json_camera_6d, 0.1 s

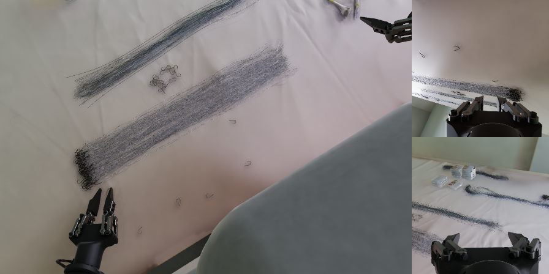R 307 -246 921, -65 -39 66, 60 -79 13, 89. L -205 114 1047, 9 -77 63, -96 10 27, 25. Camera 1091, 0 -17 -98
{"right": {"position": [0.307, -0.246, 0.921], "rotation": [-0.469, -0.478, -0.743, 0.603, -0.788, 0.125], "gripper": 0.089}, "left": {"position": [-0.205, 0.114, 1.047], "rotation": [0.271, 0.626, 0.731, -0.958, 0.104, 0.266], "gripper": 0.025}}

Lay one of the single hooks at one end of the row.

{"right": {"position": [0.307, -0.246, 0.921], "rotation": [-0.469, -0.478, -0.743, 0.603, -0.788, 0.125], "gripper": 0.089}, "left": {"position": [-0.205, 0.114, 1.045], "rotation": [0.665, 0.516, 0.540, -0.741, 0.366, 0.563], "gripper": 0.026}}
